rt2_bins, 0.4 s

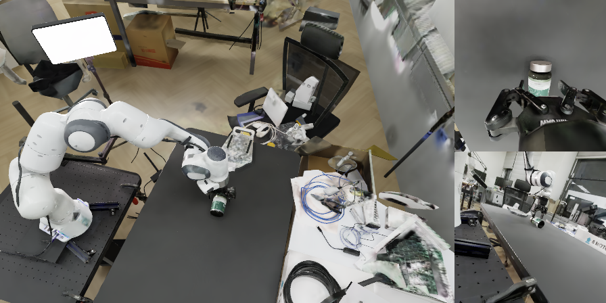R 599 250 58, 1 -5 -100, 100 6 1, 83. Camera 770 -262 1188, -14 56 -81, 97 24 -1

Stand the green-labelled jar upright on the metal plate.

0 127 134 115 91 127 128 1
